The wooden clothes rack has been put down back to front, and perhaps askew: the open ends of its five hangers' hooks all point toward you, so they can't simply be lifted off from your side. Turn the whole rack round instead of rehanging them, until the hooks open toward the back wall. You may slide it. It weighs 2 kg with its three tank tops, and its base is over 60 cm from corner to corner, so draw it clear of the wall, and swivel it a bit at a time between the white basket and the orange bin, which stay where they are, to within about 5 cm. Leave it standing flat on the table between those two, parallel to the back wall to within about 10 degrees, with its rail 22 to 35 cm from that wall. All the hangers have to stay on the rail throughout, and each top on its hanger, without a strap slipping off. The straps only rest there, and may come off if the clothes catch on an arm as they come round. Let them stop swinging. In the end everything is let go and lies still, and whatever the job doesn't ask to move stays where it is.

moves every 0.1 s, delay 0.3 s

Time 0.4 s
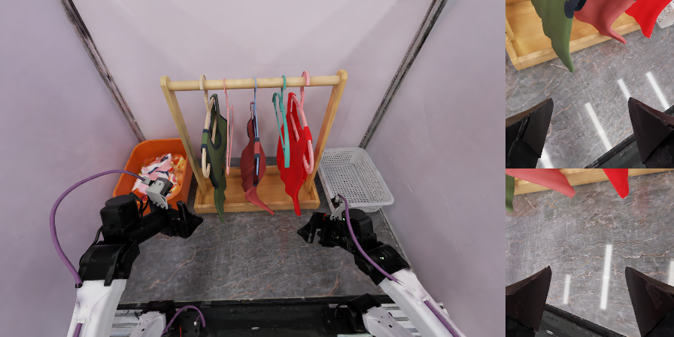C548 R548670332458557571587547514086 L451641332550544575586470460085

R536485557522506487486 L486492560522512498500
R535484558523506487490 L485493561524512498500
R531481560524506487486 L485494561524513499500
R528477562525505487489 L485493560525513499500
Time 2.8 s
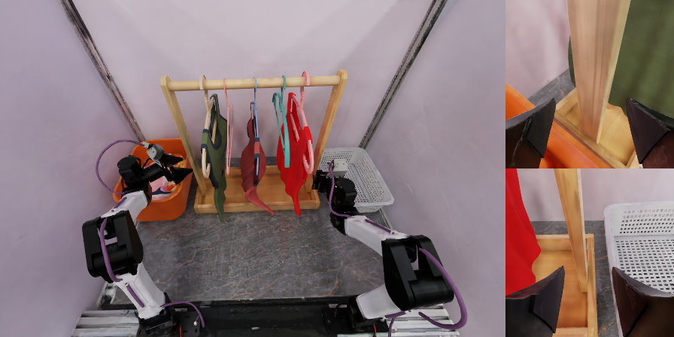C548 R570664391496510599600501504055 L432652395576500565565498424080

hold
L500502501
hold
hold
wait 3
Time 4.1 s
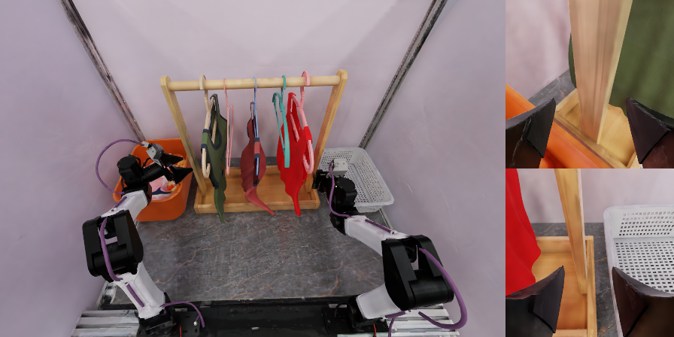C548 R570663392496508600600500504055 L431651396576499565565499424080

R496507513497500500500 L523506503496511500500
R497507511497500500500 L519505501496509500500
R498507510 L517504500497508500500
R498507511 L518503501498508500500
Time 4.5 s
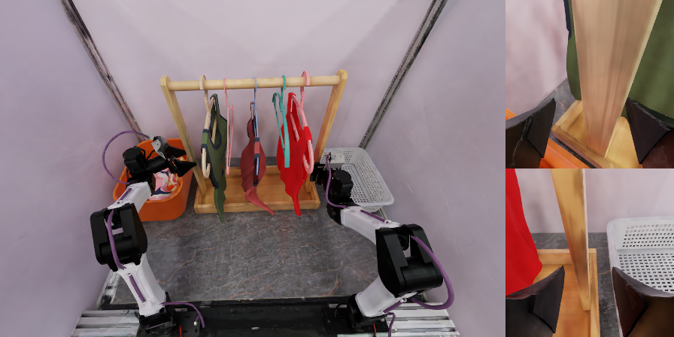C548 R568661400495507600600501505055 L436649402582499557557500418080

R498507510 L518505501498507500500
R499507509 L518506500497507500500
R499507506 L514505499497505500500
R499506506497500500493 L513504499498505500500
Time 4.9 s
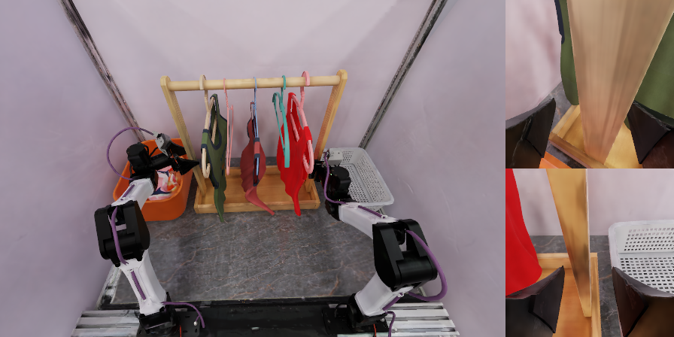C548 R568661403495507600600501505055 L439649403585499553553500415080

R499507506497500500493 L514504499498506500500
R499507506497500500486 L513504499498505500500
R500507505498500500486 L512504498498505500493
R500508502497500500486 L510505497497503500493
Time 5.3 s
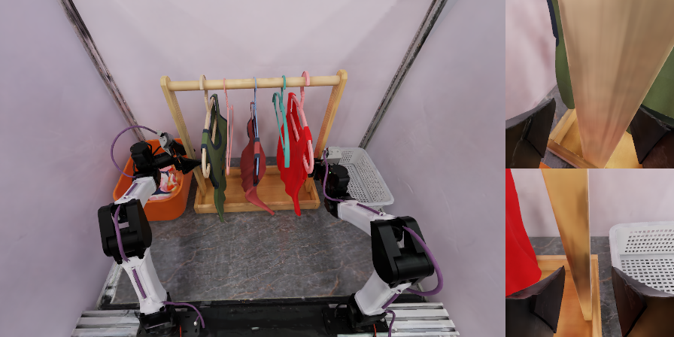C548 R567662405495507600600501505052 L442650404587499550550499413080

R500508502498500500486 L508504497497503500486
R500506501498500500486 L508504497497502500486
R500506501498500500486 L508504497498502500486
R500504501498501500486 L506504498498502500486
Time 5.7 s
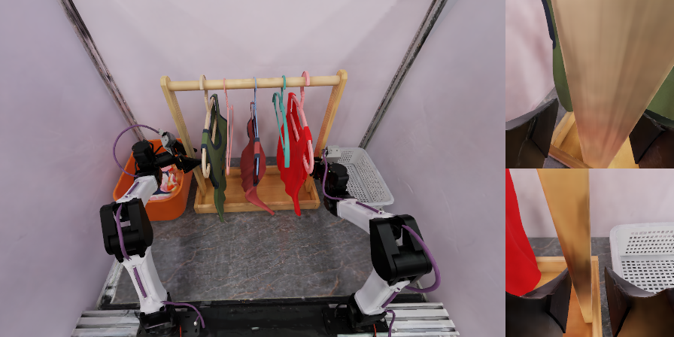C548 R567662406495508600600501505035 L443650405588499548548500412072

R500503501499501500486 L504503499499501500486
R501503501499501500489 L501502500500500500487
R502503500499501500490 L498502503500498500492
R502503500499501500494 L497502504500497500495
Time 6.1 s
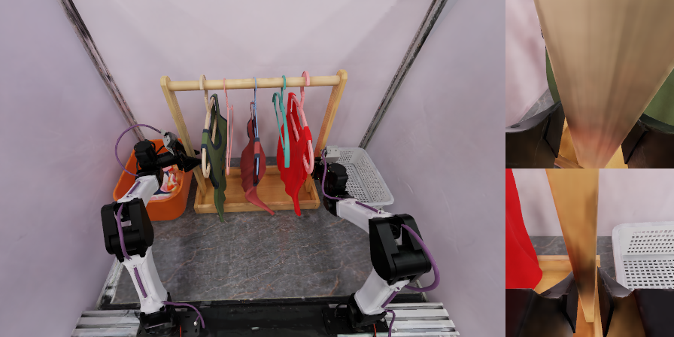C548 R566662406494509599600500506018 L445650403590500544544498410052

R502503500499501500494 L497502504500497500495
R502503500499501500494 L497502504499497500495
R502503500 L498502504499497500505
R502503500 L498501503
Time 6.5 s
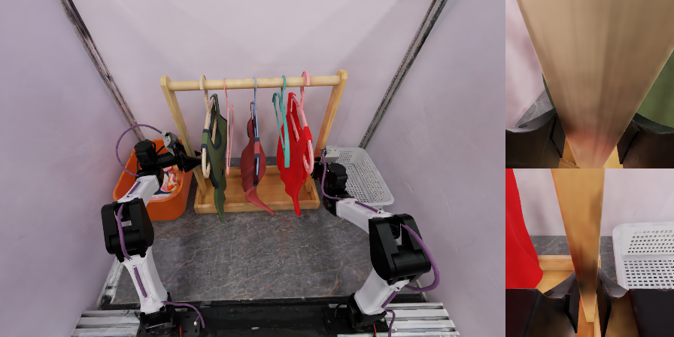C548 R566662406494509599600500506017 L446650403590500543543498410047

R502503500 L498502503
R502503500 L498501503
R502503500 L499501503
R502503500 L499502502
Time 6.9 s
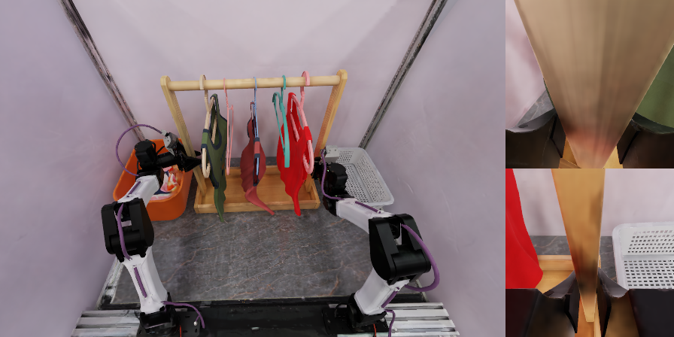C548 R566662406494509599600500506017 L446650403590500543543499410046

R501503499 L499501502
R501503499 L499502502
R501503499 L499501501
R502503499
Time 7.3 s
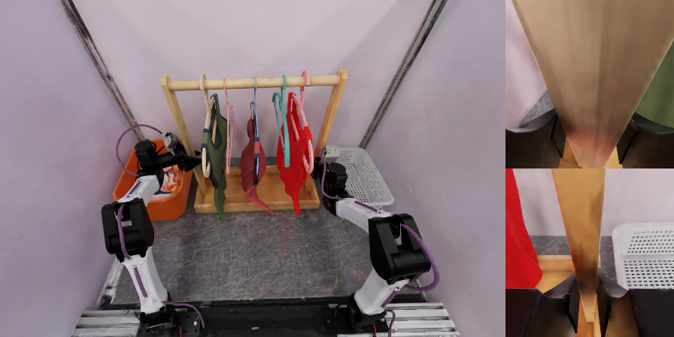C548 R566662406494509599600500506017 L446650403590500544544500410046

R501503499 L499501501
R501503499
R501503499
R501503499
R501503499
R501503499
R501502499
R501503492 L501500490
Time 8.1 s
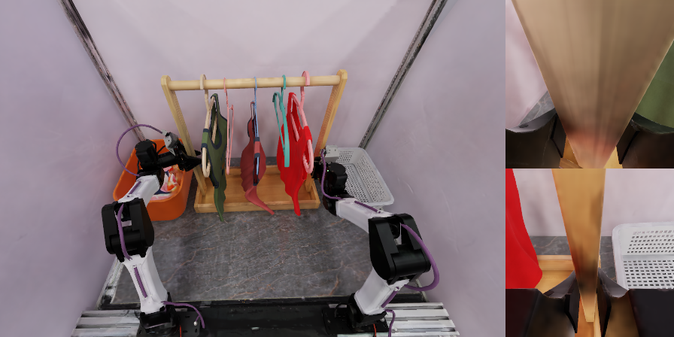C548 R566662406495509599600500505017 L446650404589500545545500411046

R502502485499499501490 L501500481
R503503474 L503501467
R504503464499497501490 L505500452499503499500
R505503460498496500490 L506499442499507499500
R505502462498495501490 L507499437499509499500
R505502466498494501490 L508498435499511500500
R505501467499493501490 L509498434499511500500
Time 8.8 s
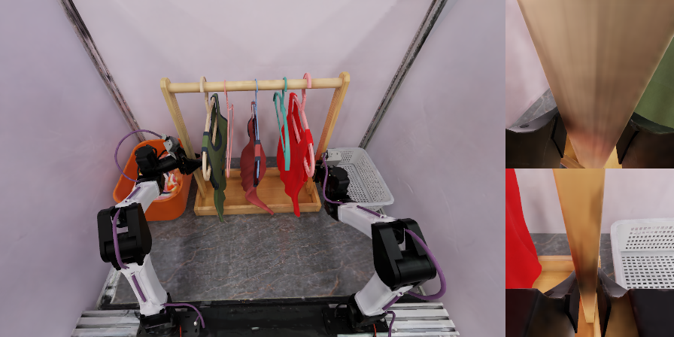C548 R567663401495508600600500505017 L446651399584500554554500416045

R504501470499492501490 L510497433500512499500
R504501472499491501490 L510497432500512499500
R503501475499491501490 L510497433499512499500
R502501478499490501490 L511497432499513499500
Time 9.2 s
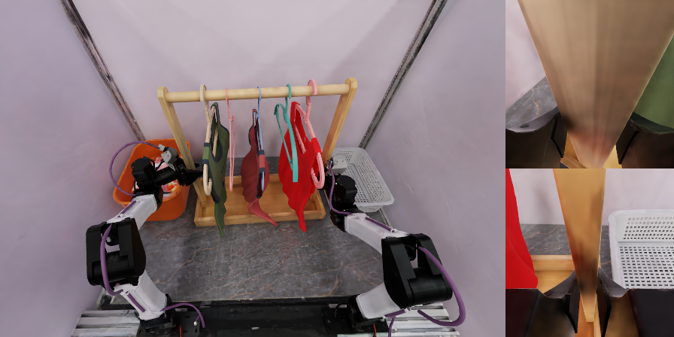C548 R569663392492509599600500508017 L448651386582501557557500418045

R501500481499489501490 L511497431499513499500
R500500483499489501490 L511496431500513498500
R496500488499487501490 L511496430500512498500
R493500492500487501490 L511496430500511498500
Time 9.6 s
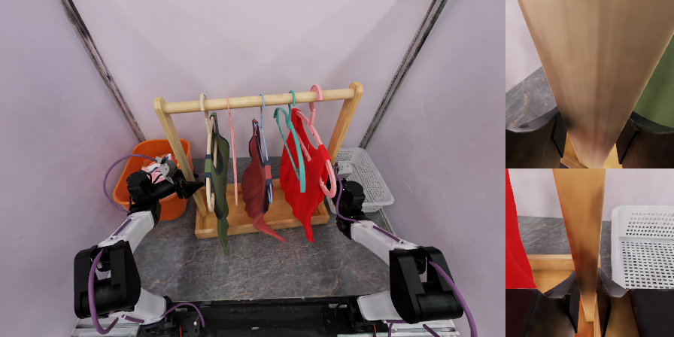C548 R570663386485509598599500515017 L449651372581501559559500419046

R491500495500487501490 L510495433500510499500
R485500503500485501490 L509495433500509499490
R478500511501482502490 L507495434500508499490
R480499512501485502490 L507495446500509499490
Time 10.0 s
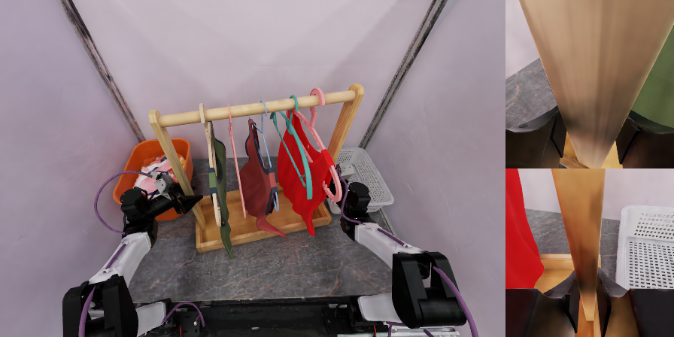C548 R569663384475509596597500525017 L450651357578501563563499422046

R475499517502484502490 L506495449500507498490
R471499521503485503490 L506495452500506498490
R474499520503487503490 L506495457500506498490
R500500500500500500490 L500500500500500500490
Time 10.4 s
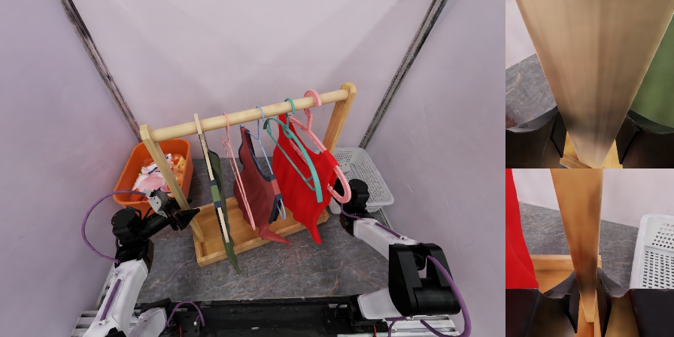C548 R563663386462508592593500538017 L449651345572501569569500428046

R500500500500500500490 L500500500500500500490
R507501492499503499490 L502497502502503500490
R504501492 L502497496
R503501492 L502499495
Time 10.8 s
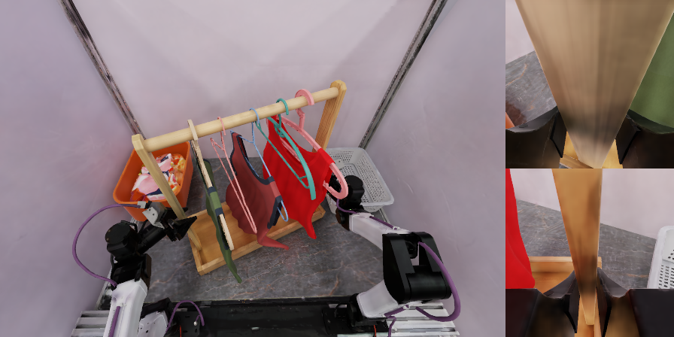C548 R558663390455506589589500545017 L448651339567502574574500433046

R503501492 L502499495
R503501492 L502499495
R503501492 L502499495
R503501493 L502499495
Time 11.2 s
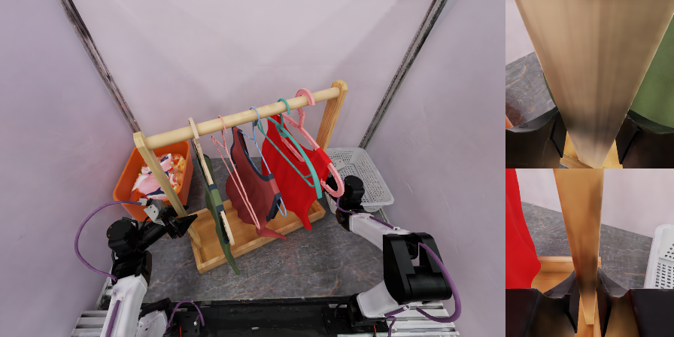C548 R559663390456506590590500544017 L448651340568502574574501432046

R502501494 L502499496
R502501495 L502499497
R501501497 L502499497
L502499498
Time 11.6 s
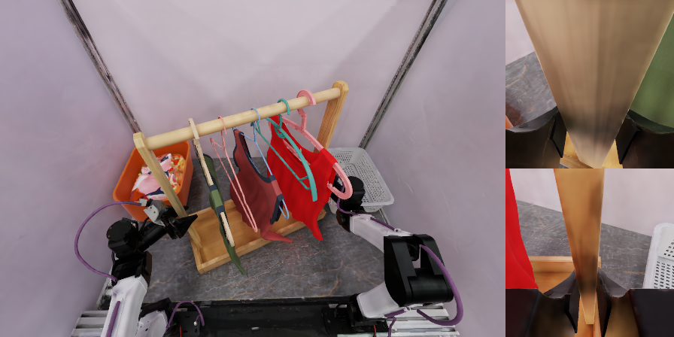C548 R559663389457507590590500543017 L448651340568501574574501432046

L502499498
L502499498
L502499498
L501500498
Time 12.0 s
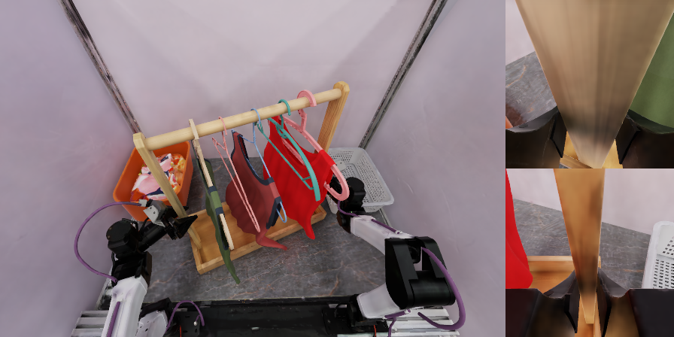C548 R560663388457507590590500543017 L448651339568501573573501432046

L501499499
hold
hold
hold
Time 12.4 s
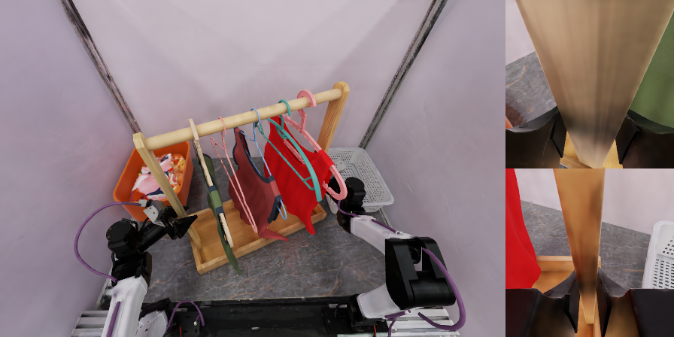C548 R560663388457507590590500543017 L448651339568501573573501432046

hold
hold
hold
hold
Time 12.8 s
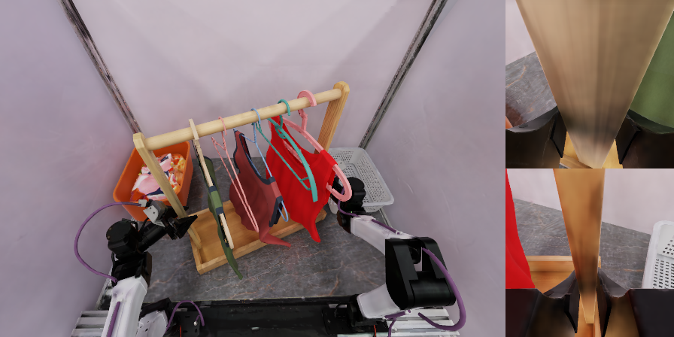C548 R560663388457507590590500543017 L448651339568501573573501432046

hold
hold
hold
hold
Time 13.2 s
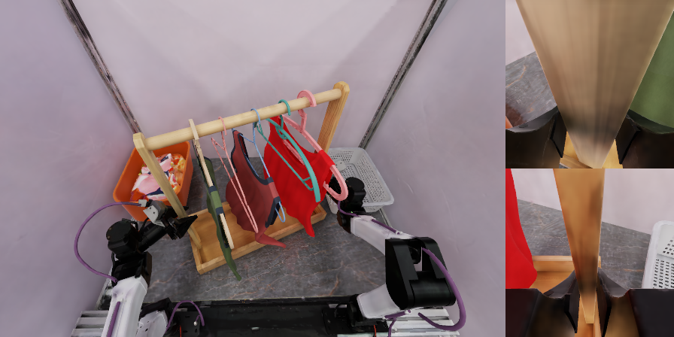C548 R560663388457507590590500543017 L448651339568501573573501432046

hold
hold
hold
hold
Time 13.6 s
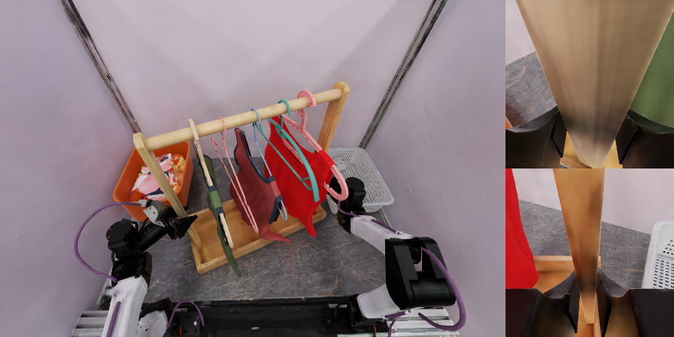C548 R560663388457507590590500543017 L448651339568501573573501432046

hold
hold
hold
hold
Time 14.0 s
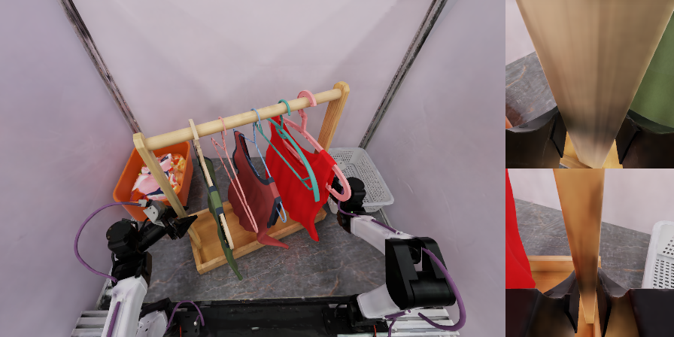C548 R560663388457507590590500543017 L448651339568501573573501432046

hold
hold
hold
hold
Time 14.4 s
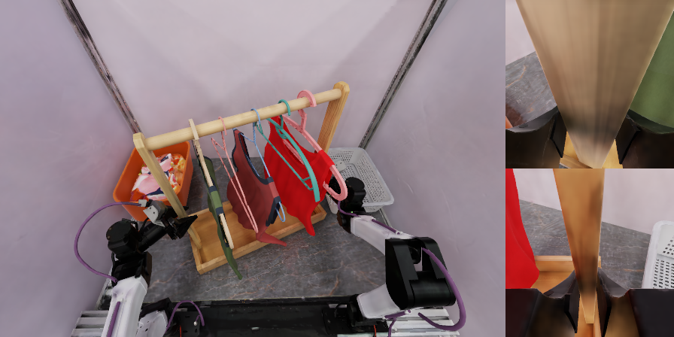C548 R560663388457507590590500543017 L448651339568501573573501432046

hold
hold
hold
hold
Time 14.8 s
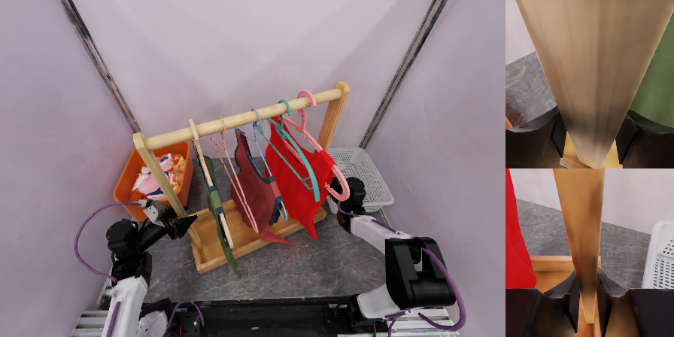C548 R560663388457507590590500543017 L448651339568501573573501432046

hold
hold
hold
hold
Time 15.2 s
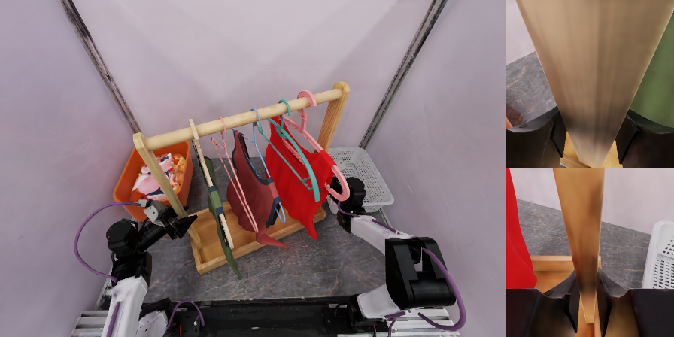C548 R560663388457507590590500543017 L448651339568501573573501432046

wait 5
R496500506500498501490 L500499495500499500490
R492500511501496501490 L499500492500497500490
R482500522502491502490 L498500485500492499490
R472500533503487503490 L497500479500488499490
R473500532503489503490 L497500482499489500490
R470500532504490504490 L497500483499489500490
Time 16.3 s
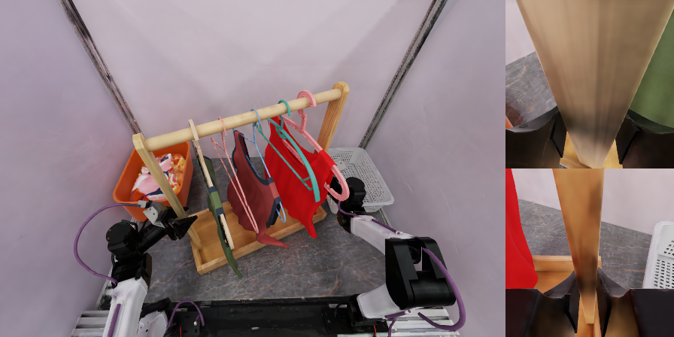C548 R559663388455507589589500545017 L448651338567501574574501433046

R470500532504490504490 L497500484499489500490
R472500532503491504490 L498498487500490500490
R467501533503490505490 L497500486499489500490
R465501532503490505490 L497500487499488500490
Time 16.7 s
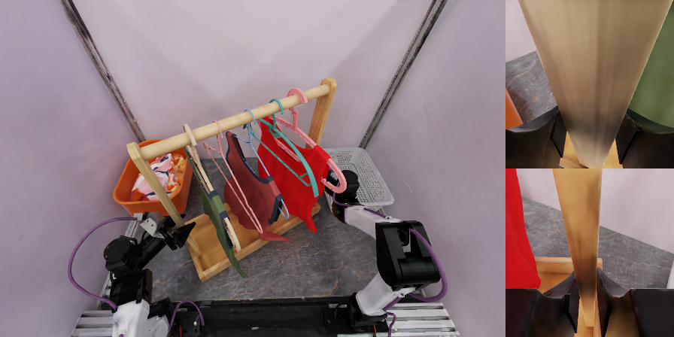C548 R551663395443504582582500557017 L447651332558499582582501442046

R468501530502492505490 L497498489499490500490
R464501531502492505490 L495499489499490500490
R461502530501492505490 L493499490499489500490
R464502528501493505490 L494499491499490500490
